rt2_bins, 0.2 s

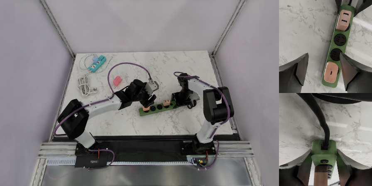R 281 -200 23, -3 8 -100, -97 -22 1, 45. L 276 -38 121, 40 -71 -58, -88 -47 -2, 60. Camera -172 1 949, 50 3 -86, 0 -100 -3

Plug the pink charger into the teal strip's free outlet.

0 128 128 128 128 128 128 140 128 116 121 128 129 118 75
